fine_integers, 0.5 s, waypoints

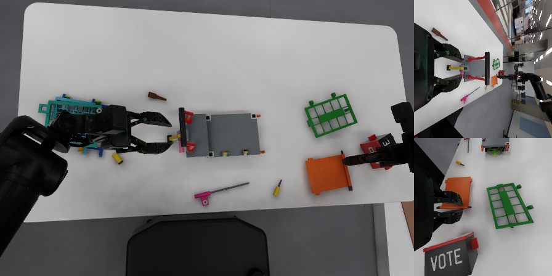R 360 -389 25, -4 31 -95, 13 -94 -31, 11. L 428 155 96, 4 -86 -50, -100 -5 1, 41. Camera 300 194 843, 15 -18 -97, -3 -98 18
36007,-38878,2508,-28206,-1900,247,1115,42817,15525,9579,16297,-15462,9305,4061

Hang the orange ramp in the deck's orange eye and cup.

36482,-37243,5452,-27950,-1149,55,0,40964,17474,13267,16856,-15192,9605,4148
